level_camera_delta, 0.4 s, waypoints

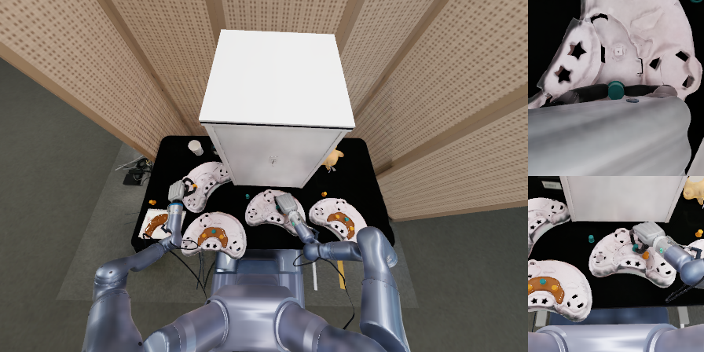R 89 849 162, -32 94 -10, -32 -1 95, 16, tips 6 102 105, -7 120 136, -14 88 86, -30 82 72, -47 87 67. L -369 833 274, 57 70 43, -53 -8 85, 16, tips -14 108 109, -3 124 138, 8 84 88, 24 83 75, 41 91 65. Camera 901, 2 93 37, 100 -2 0

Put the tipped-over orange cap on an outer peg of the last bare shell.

R500500500500500500484t500500500i500500500 L510502504503500496484t500500500i500500500
